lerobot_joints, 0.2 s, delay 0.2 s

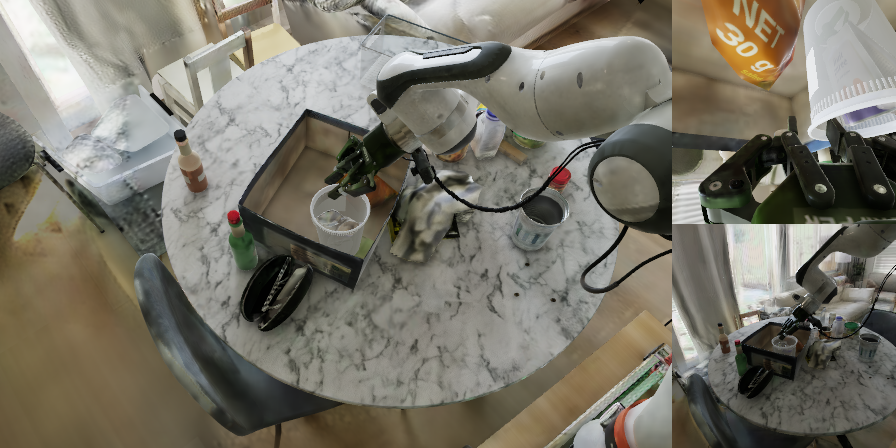R joints -8 29 7 -108 64 133 -113, 673 112 139, 24 68 -69, -90 42 10, 36. Camera 134 481 1003, 45 -31 -84, -57 -82 0
{"j1.pos": -8.2, "j2.pos": 29.4, "j3.pos": 7.2, "j4.pos": -107.9, "j5.pos": 63.6, "j6.pos": 133.0, "j7.pos": -113.3, "grip.pos": 41}

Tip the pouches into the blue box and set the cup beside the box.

{"j1.pos": -7.4, "j2.pos": 29.8, "j3.pos": 7.3, "j4.pos": -108.7, "j5.pos": 64.3, "j6.pos": 135.7, "j7.pos": -114.0, "grip.pos": 0}
